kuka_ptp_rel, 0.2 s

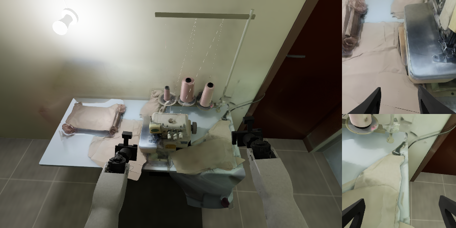R joints 6 -10 0 97 -1 -40 0, 591 -297 251, 77 -8 -63, 1 -99 15, 89. L joints -11 9 -1 -94 2 35 4, 549 268 184, 74 -2 -67, -9 -99 -7, 44. Torso joints -30. Base. Camera 162 62 982, 60 0 -80, 0 -100 0

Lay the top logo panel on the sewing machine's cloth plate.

L: PTP_REL {A1 -0.78, A2 -0.01, A3 -0.77, A4 1.32, A5 0.27, A6 -1.69, A7 0.93}
L: GRIP(45.3)
